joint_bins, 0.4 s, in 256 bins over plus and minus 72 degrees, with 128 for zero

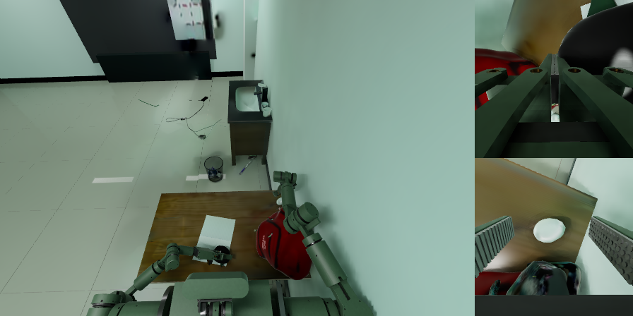R joints 5 109 31 31 -115 -60 151, 687 -359 123, 34 -1 -94, 32 -94 13, 83. L joints -92 -78 143 -121 -37 64 152, 307 4 49, 3 -82 -57, 48 51 -71, 0. Camera -53 -62 1267, 69 0 -72, -2 -100 -2

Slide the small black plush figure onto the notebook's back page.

128 128 128 128 128 128 128 255 121 128 130 120 129 136 116 0
